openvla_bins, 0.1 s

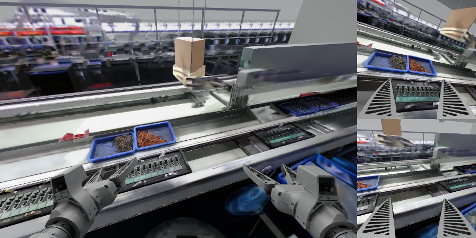R 294 166 494, 1 -20 98, 100 1 -1, 119. L -210 165 506, 5 -21 98, 94 -33 -12, 119. Base. Camera 595, -1 -84 -54

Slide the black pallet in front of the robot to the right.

128 128 128 128 128 128 253 128 128 128 128 128 128 253 132 128 127
